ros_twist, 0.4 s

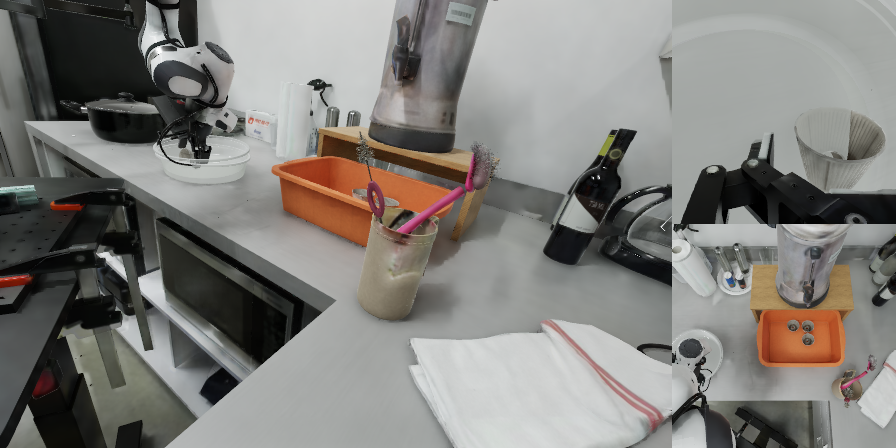R 319 481 32, -24 43 -87, -36 80 49, 89. Camera 318 -512 299, 43 80 -42, 90 -41 14

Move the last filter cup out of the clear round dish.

twist: {linear: {x: 0.000, y: 0.001, z: 0.001}, angular: {x: 0.00, y: -0.01, z: 0.01}}
gripper: {position: 0.047}
